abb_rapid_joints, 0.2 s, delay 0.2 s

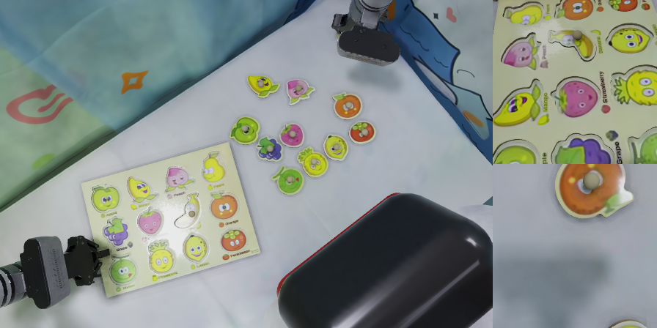R joints 44 72 -146 -64 -103 -59 77, 366 -374 16, 9 -11 -99, 78 63 0, 11. L joints -35 -91 89 32 108 89 -43, 308 273 18, -10 -49 -87, -90 42 -13, 0. Camera 164 45 864, 14 -10 -99, -61 -80 0
T_ROB_R: MoveAbsJ [44.1,72.4,-146.2,-64.3,-103.2,-58.7,77.2], vmax, fine, tool0;
T_ROB_R: g_MoveTo 11.0;
T_ROB_L: MoveAbsJ [-35.4,-91.0,88.6,31.8,108.2,89.3,-43.2], vmax, fine, tool0;
T_ROB_L: g_MoveTo 0.0;

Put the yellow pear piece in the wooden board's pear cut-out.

T_ROB_R: MoveAbsJ [44.1,72.3,-146.3,-64.9,-103.4,-58.6,77.8], vmax, fine, tool0;
T_ROB_R: g_MoveTo 0.0;
